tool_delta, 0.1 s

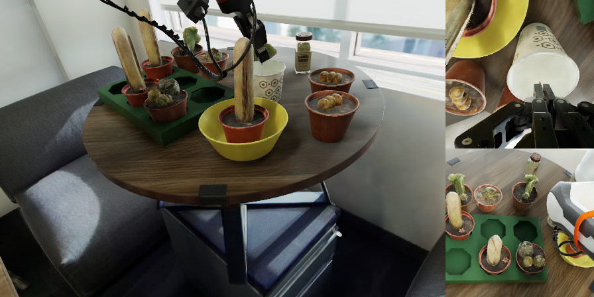R 58 234 639, 35 93 6, -23 3 97, 6. Camera 379, -7 59 80, 99 11 0

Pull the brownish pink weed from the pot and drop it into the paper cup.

R495505511496501499494
